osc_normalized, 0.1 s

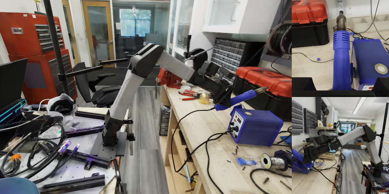R 568 117 136, 91 -10 -39, -13 -99 -5, 35. Camera 131 -487 467, 4 90 -44, 100 -4 3

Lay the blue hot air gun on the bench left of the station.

[-0.046, 0.059, -0.010, -0.003, 0.043, 0.108, 1.00]
